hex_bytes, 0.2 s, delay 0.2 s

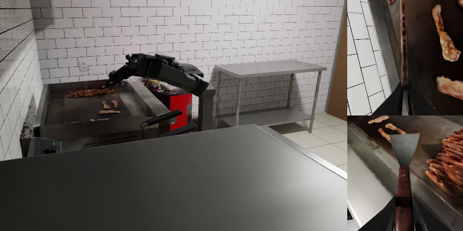R -340 497 2283, -29 62 -73, -91 7 42, 24. L -414 473 1845, -81 56 16, 56 82 -7, 6. Base. Camera 995, 0 34 94, 100 0 0

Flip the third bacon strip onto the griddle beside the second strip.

80A8007F87FA8077F7FFF7EF8038067FB7F5802FED800800800
